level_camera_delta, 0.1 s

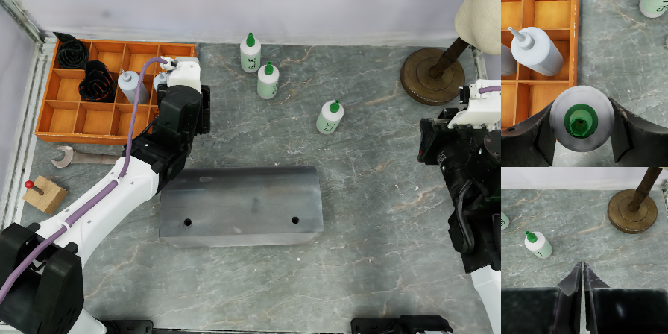R 310 603 265, 1 36 93, 100 -1 0, 0. L -135 745 361, 0 55 83, 100 5 -3, 50. Camera 866, 0 96 29, 100 0 0

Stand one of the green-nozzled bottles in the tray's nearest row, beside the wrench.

R500500500 L463462510513488495459
